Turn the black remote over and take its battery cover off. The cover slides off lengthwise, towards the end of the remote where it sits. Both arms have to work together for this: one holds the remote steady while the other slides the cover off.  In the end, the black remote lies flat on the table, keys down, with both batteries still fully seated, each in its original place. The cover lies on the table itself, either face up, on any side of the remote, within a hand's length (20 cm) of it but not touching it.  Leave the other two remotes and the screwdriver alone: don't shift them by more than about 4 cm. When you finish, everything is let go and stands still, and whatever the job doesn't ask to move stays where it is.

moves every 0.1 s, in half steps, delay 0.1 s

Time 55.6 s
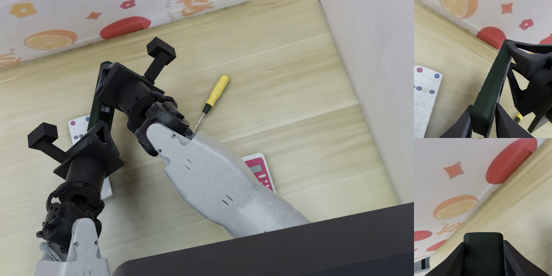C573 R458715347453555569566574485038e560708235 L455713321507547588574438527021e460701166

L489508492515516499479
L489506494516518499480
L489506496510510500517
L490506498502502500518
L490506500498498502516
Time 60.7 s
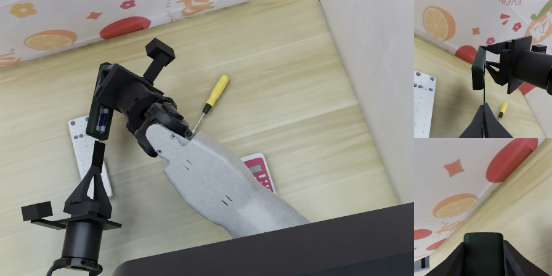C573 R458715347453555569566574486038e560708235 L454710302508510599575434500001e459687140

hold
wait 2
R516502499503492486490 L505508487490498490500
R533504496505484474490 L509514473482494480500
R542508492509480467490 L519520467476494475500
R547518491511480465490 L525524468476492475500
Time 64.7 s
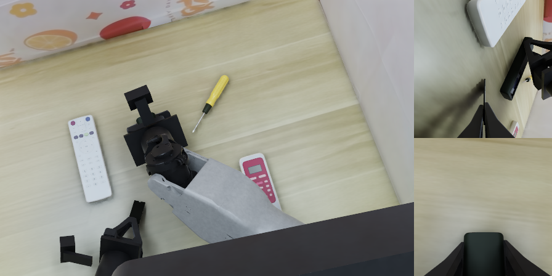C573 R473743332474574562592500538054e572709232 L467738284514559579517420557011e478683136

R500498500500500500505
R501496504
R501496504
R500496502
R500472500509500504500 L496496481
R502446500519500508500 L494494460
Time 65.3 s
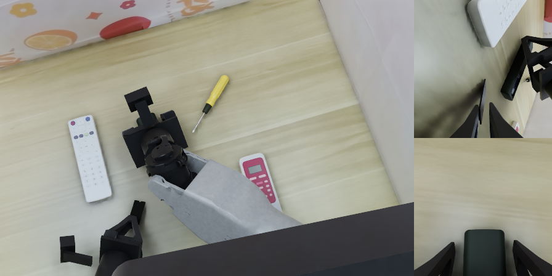C573 R473742332474573563592500538058e573709231 L467738284514558580517419556011e477681134

R507424495522500511500 L485470440500500500528
R520426492523500509500e527500467 L476452424496500501528
R527440487517500505500e525500458 L473434442498502502517
R525452476511500506500 L479432461
R514474482 L489460482
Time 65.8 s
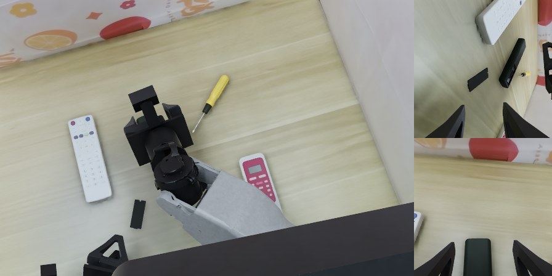C573 R475725330469560574593501538058e577709227 L462727270513560579517420558038e476672125

R509492496 L496480497e509494496
Le510500502
hold
hold
hold
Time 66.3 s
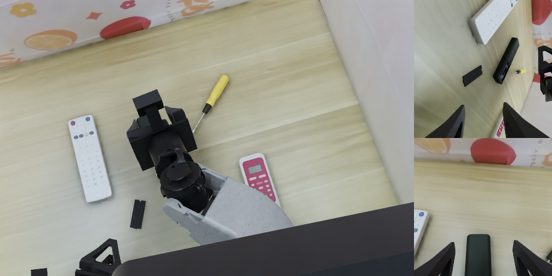C573 R476723329468558575592501538058e579709225 L461724270514559579518420557038e476669123

hold
hold
hold
hold
hold
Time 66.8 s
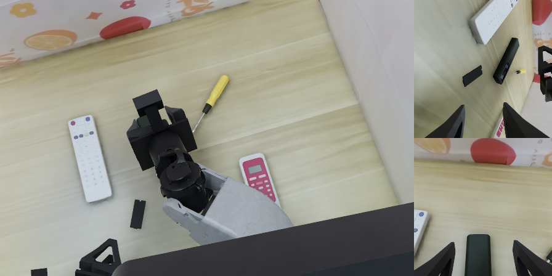C573 R476723329468558575592501538058e579709225 L461724270514559579518420557038e476669123

hold
hold
hold
hold
hold
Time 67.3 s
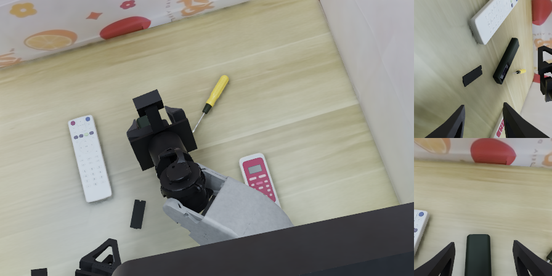C573 R476723329468558575592501538058e579709225 L461724270514559580518420557038e476669123

done
